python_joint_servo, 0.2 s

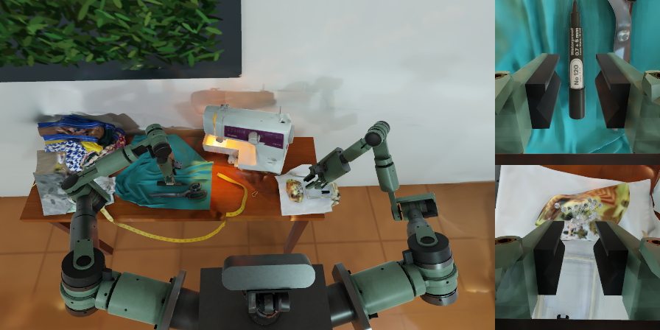R joints 136 -65 -91 -91 72 117 -53, 427 -236 142, -4 49 -87, 99 12 2, 21. L joints 26 60 -35 -91 -70 102 27, 501 328 92, 1 2 -100, -100 5 0, 25. Camera -100 42 1231, 49 -3 -87, -4 -100 1
right.servo_j([2.382, -1.136, -1.590, -1.590, 1.255, 2.050, -0.919])
right.gripper.move(0.021)
left.servo_j([0.462, 1.051, -0.618, -1.594, -1.226, 1.775, 0.474])
left.gripper.move(0.025)

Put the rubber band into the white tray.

right.servo_j([2.568, -1.269, -1.769, -1.537, 1.133, 2.097, -0.878])
right.gripper.move(0.026)
left.servo_j([0.452, 1.048, -0.623, -1.601, -1.231, 1.786, 0.463])
left.gripper.move(0.027)
